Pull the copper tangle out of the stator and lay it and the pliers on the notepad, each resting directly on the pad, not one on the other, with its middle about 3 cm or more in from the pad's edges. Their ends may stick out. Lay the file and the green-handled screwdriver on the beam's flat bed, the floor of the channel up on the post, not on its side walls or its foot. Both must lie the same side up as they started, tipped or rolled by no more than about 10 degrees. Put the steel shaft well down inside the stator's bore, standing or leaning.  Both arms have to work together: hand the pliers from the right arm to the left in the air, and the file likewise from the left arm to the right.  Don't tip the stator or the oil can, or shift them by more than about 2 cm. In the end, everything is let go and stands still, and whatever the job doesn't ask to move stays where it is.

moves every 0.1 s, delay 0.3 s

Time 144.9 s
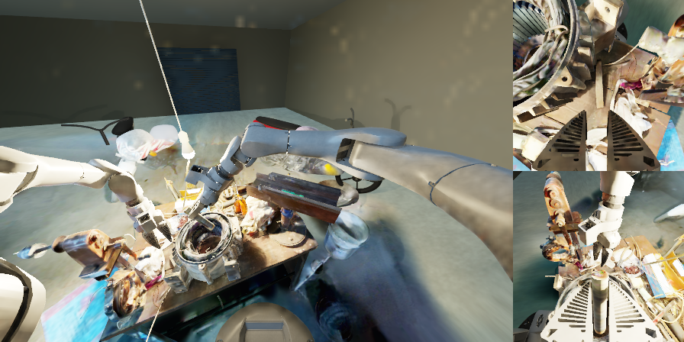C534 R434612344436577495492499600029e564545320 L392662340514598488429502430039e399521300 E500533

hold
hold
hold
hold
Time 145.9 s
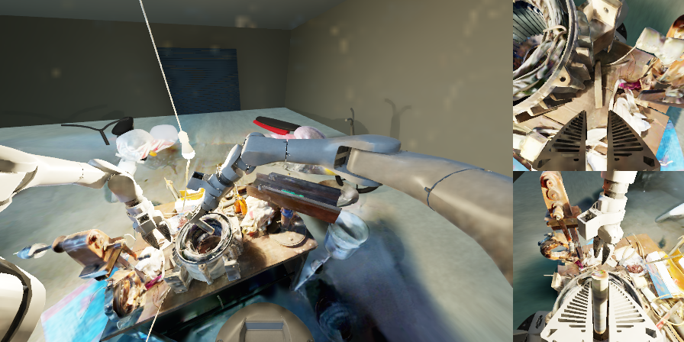C534 R433621343436576495492500600029e563550318 L392662340514598488429501429039e399521300 E500533

R500545499e496530486 L503535492
R499545496 L503536490
R500542496500500500490 L503534491
R501539497 L502533491
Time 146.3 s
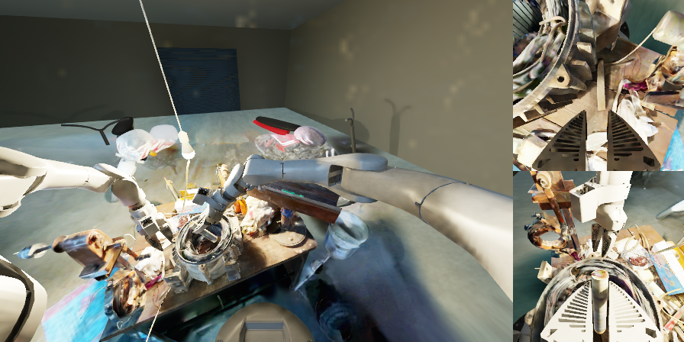C534 R433637344436577495492499600029e562559315 L393666341515598489430503429039e400524301 E500533

R500531499 L502528492
R500525499 L501524492
R500516499 L500516495
R501511498 L498510495
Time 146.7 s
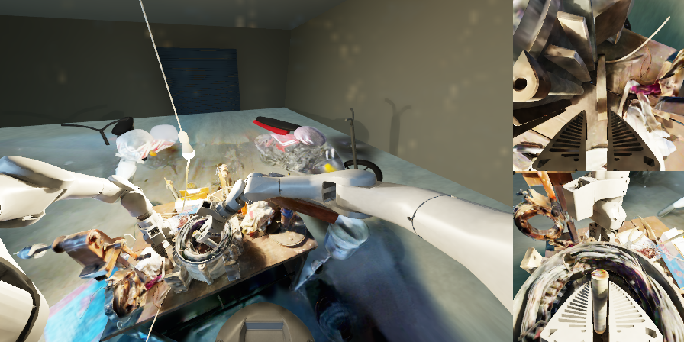C534 R433654343435576495493500600029e560568310 L396680338515598489430502429039e404533304 E500533

R501506499501500500522 L498505497499501500461
R502504499501500500522 L498503498499501500461
R502503500501500499520 L499502497499501500483
R503504501 L499502497499500500486e496501497
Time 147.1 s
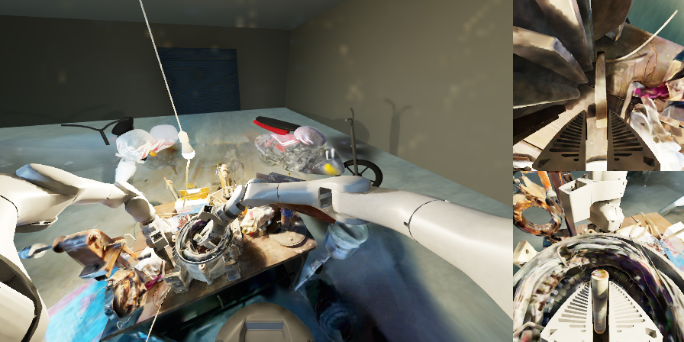C534 R432659343435576495493500600029e558571308 L396685337514598489430502429029e406538305 E500533

R504504501 L500501497499500500486e496500497
R504504501 L499502494500500500486
R503503501 L500501496
R502503501 L500501497
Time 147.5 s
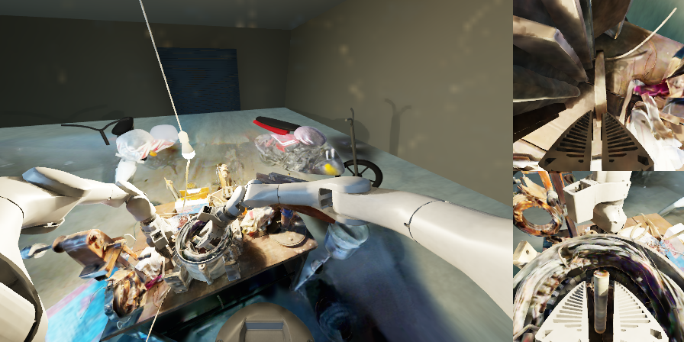C534 R432659343435576496493499600049e558571308 L396686338514598488429502430016e407539305 E500533

R501502500 L499501498
R501501500 L498501498
L498501498
L498501498
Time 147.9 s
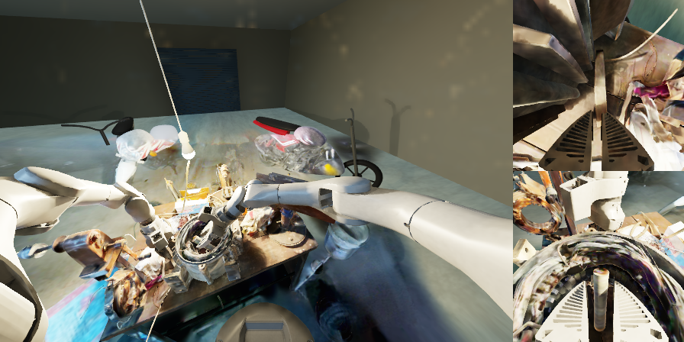C533 R433660343435576496493499600049e558571308 L396686337515598489429502429016e406538305 E500533

L499501498
L499501498
L498501498
L498501499
L498501499
L498501498
L499501498
L499501499
L498501499
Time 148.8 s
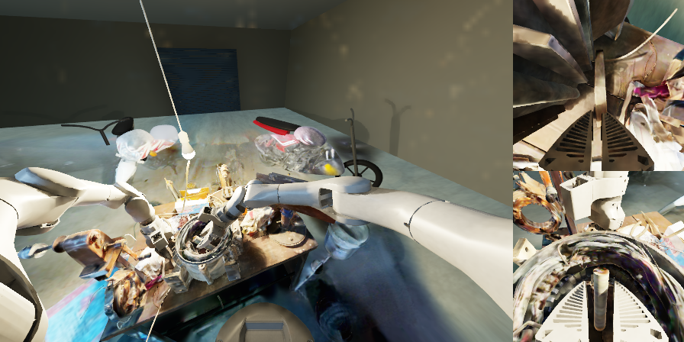C533 R433660343436576496493499600049e558571308 L396686337515598489429502430016e406539305 E500533

L498501498
L498501499
L499501499
R511487501 L496490499
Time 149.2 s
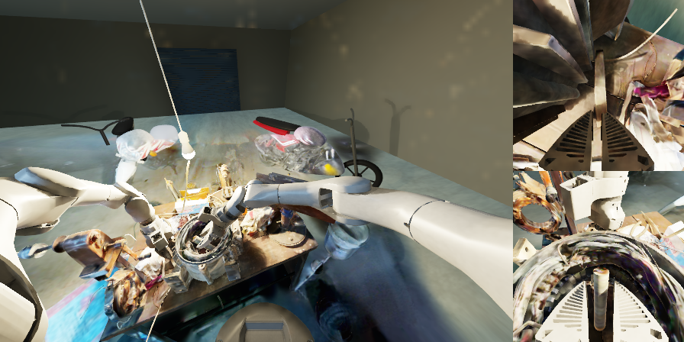C533 R433660343436576496493499600049e559571308 L396686337515598489429502430016e406538304 E500533

R523473502 L494479500
R529464505 L492464505500502500490
R529463507 L493456507500505500490
R529464507 L494447508501507500490
R530464507500500500500 L495441509501509500490
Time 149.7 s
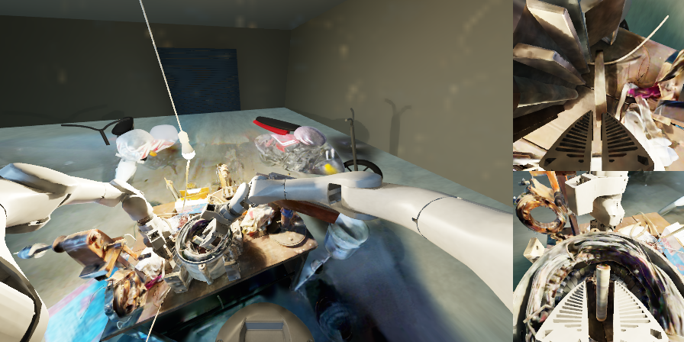C534 R439654342436577496492499600049e566568310 L395681336514598487429501430015e403534303 E500533

R532463508500499499491 L496438510501507500490
R532463510500498498491e524481504 L497438509502505500490e484468478
R534462512500497497495e520479504 L503439509502501499490e482471473
R536465513500496496500 L507443507501497499490
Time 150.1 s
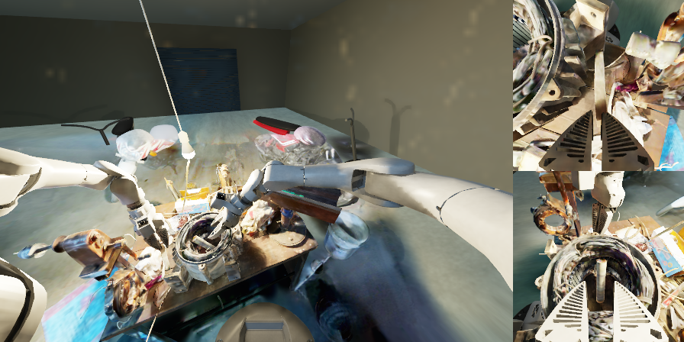C534 R449642344436577496492499600049e577561313 L393664337513598485423501436015e399522300 E500533

R537464517501496495500 L519455508501491500490
R538463519502495495500 L529464512502485501490
R539464517501495494500 L543473513502479501490
R538463518501495494500 L551480514502475501490e494479478
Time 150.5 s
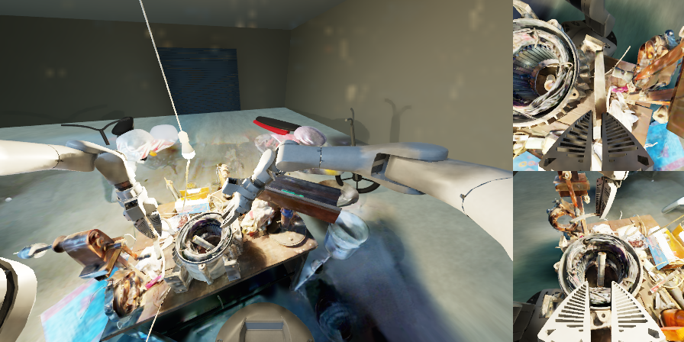C534 R463629346440580491487501599039e586552315 L394641337513598484421500438015e394511291 E500533

R537463519502495494500 L555484513502472501490e499479486
R537463518502494495500 L555482519503472502490
R521477512501497498500e504486500 L557483517502472501490
R506490507 L556487512500472501490
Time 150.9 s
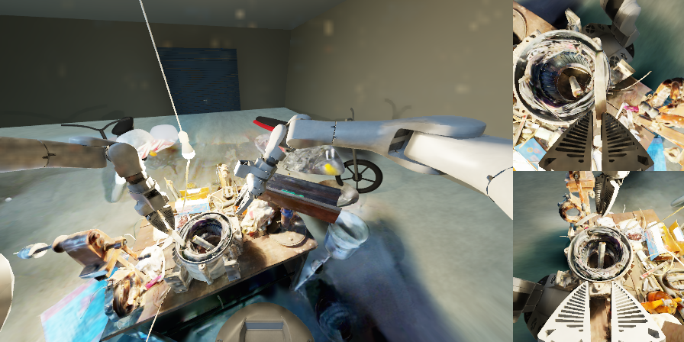C534 R481613353450585487478502598039e591538317 L413632339516598488447499415015e390503281 E500533

R499497501 L554489510500473502490
L553493507499473503490
L553494504498473503490
L552496502498473503490
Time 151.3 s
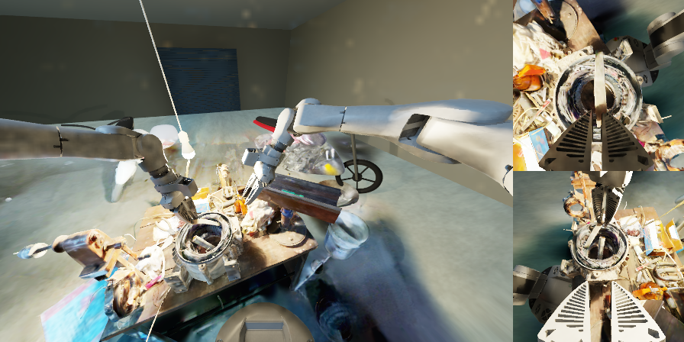C534 R489606356453587487475501597039e593532317 L437626346519598498486500401015e392496281 E500533

L528501498498485502490e512505519
L504506495498497502490e502507507
L500503498
L502498502
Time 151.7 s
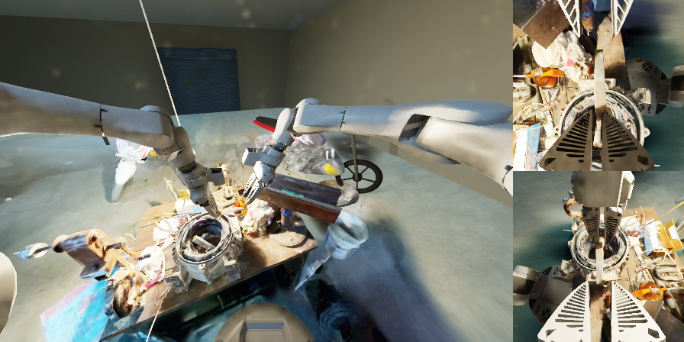C534 R489606356453587487475501597039e593532317 L458622349517598504524500403015e400492290 E500533

L502497503
L502498503
L501499502
hold
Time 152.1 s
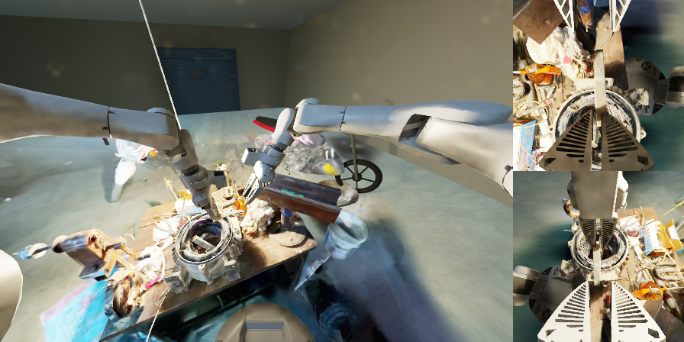C534 R489606356453587487475501597039e593532317 L459624348516599503526499403015e401493292 E500533

hold
hold
hold
hold
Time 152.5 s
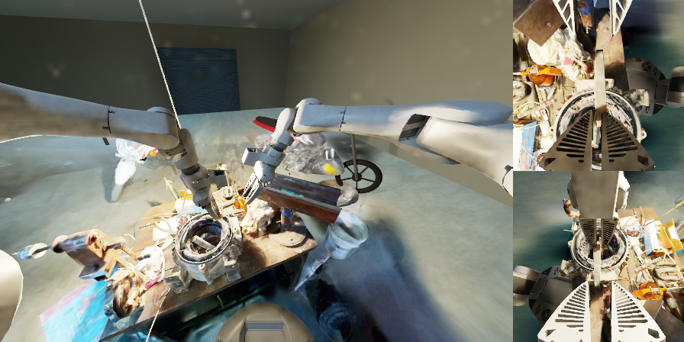C534 R489606356453587487475501597039e593533317 L459623348516599503525499403015e401493292 E500533

R495513498499499501500
R491526496499499503500
R489530494499500504500
R490530493498500503500
R491526493
R491522494
R493515496
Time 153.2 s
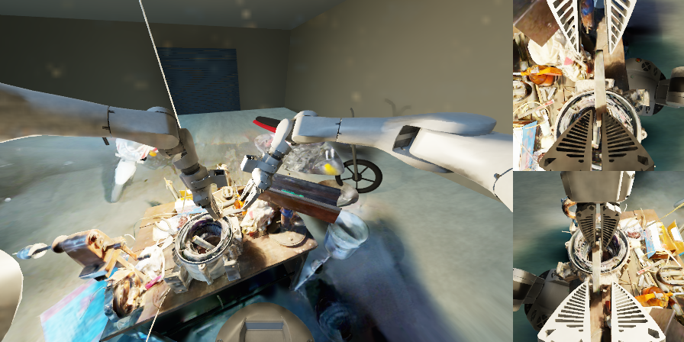C534 R485614356449585486475501597039e592538316 L459623348516599503525499403015e401493292 E500533

R496510497
R499505499500500500460
R500503499500500500460
R501503499500500500482
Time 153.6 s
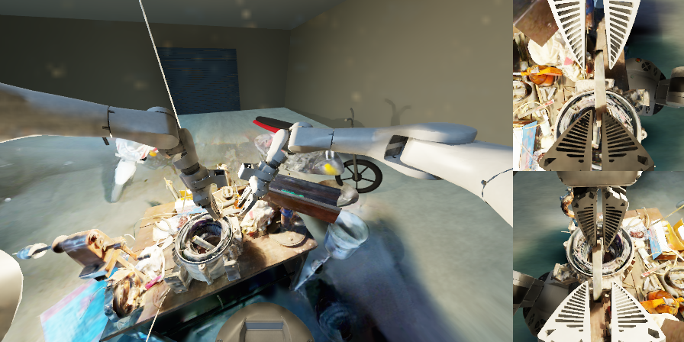C534 R482620354449584485475502597039e590542316 L459623348516599503525499403015e401493292 E500533

R501503499500500500488
R501503499500500500488
R501502499500500500488
R501502499
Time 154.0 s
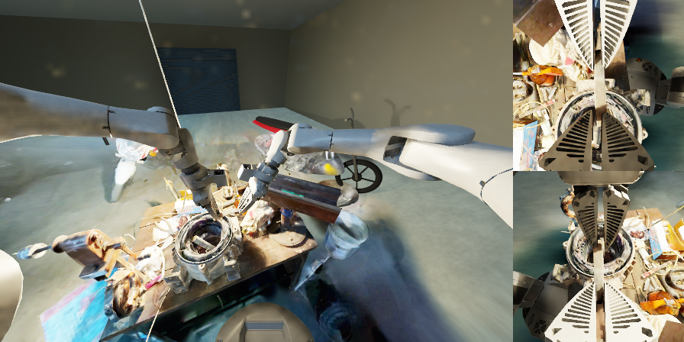C534 R481621354448584485474502597013e590543316 L459623349516599504526499403015e401493292 E500533

R501502500
hold
hold
hold
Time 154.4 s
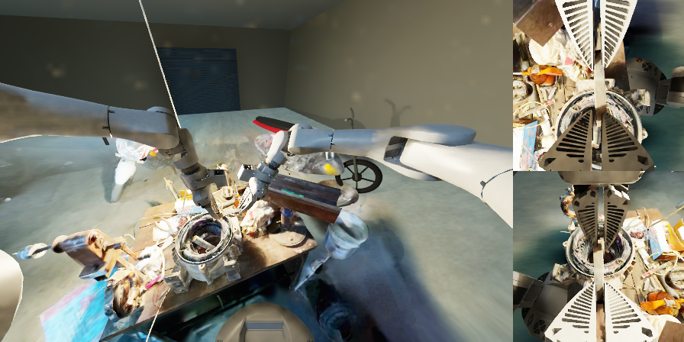C534 R481621354448584485474501597013e590543316 L459623349516599503526499403015e401493292 E500533

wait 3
L500500500500500500531
L500500500500500500531
L500500501500500500524
hold
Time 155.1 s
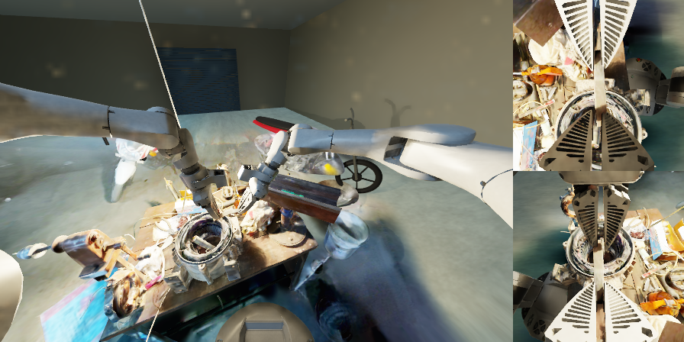C534 R481621354448584485474501597013e591543316 L459623349516599503526499403015e401493292 E500533

hold
hold
hold
hold
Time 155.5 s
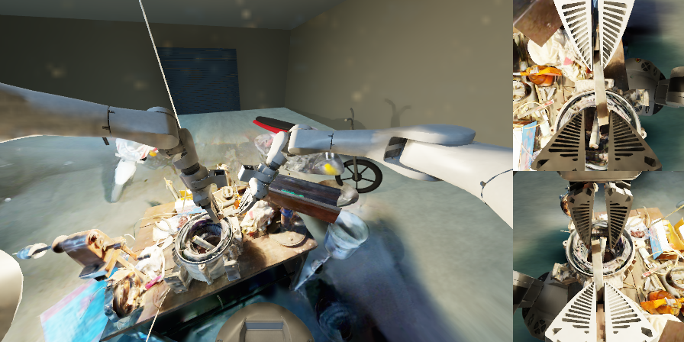C534 R482622354448584485474502597012e591543316 L459623348516599503525499403044e401493291 E500533

hold
L494484499
L488468497
R511484510500506499490 L470468496
R523470520500512499490 L455475493
R529461528501515499490 L451478491
R530461528501516498490 L450478492503499499500e470517450
R530462528502516498490 L472484498503499498500e483510468
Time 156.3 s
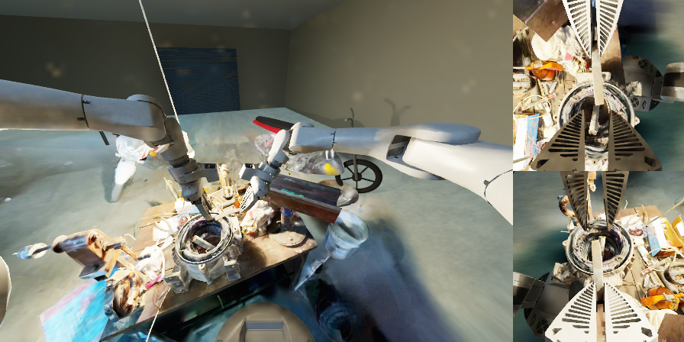C534 R483621354449585486477503597012e591542316 L453616346515599501525498403044e398490286 E500533

R531465528502516498490 L497490504502499498500
R533473529501518498490 L501495505
R534478531501519498490e508495496 L500499502
R537487532501519497490e507500496
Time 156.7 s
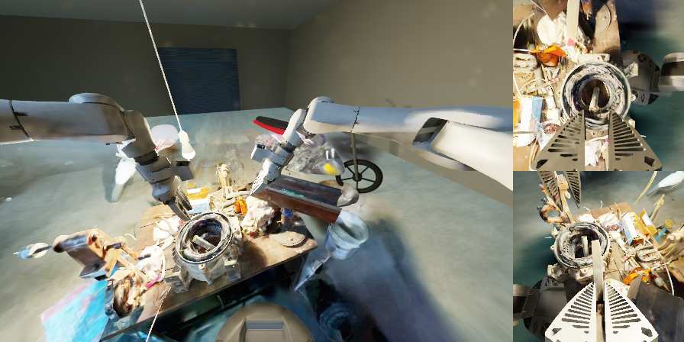C534 R496604366449586499502502600012e599534314 L435609341516599502526498403044e388494269 E500533

R539497530500520497490 Le504490500
R541502532499521498490 Le505489500
R542504532500521498490 L499495504
R525504518500513499490
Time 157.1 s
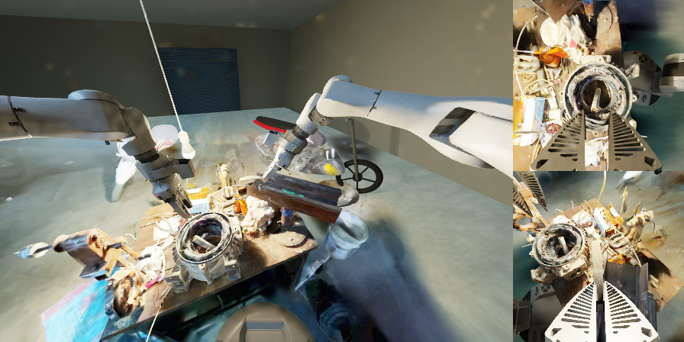C534 R510596380454588514528499596012e602531312 L435609342516599503526498403044e388493270 E500533

R508503503499504500490e502497499
Re501495500
R500497503
R499498503
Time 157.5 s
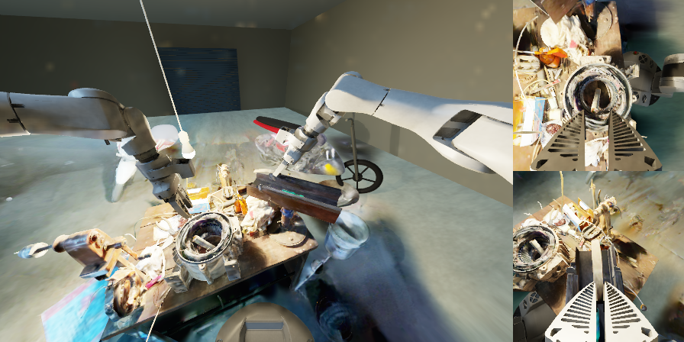C534 R522597390461589524549497587012e603533311 L435608342516599503526499403044e389491270 E500533

R499498502
R500498501
R500499501
hold
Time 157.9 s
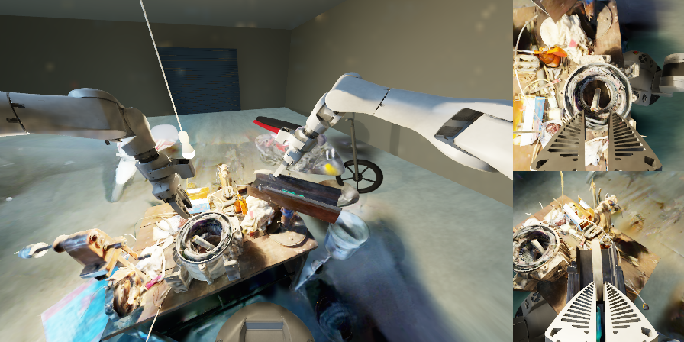C534 R522598389461589523549499587012e604532311 L435608342515599503526499403044e389491270 E500533

hold
hold
hold
R500513499500501500490
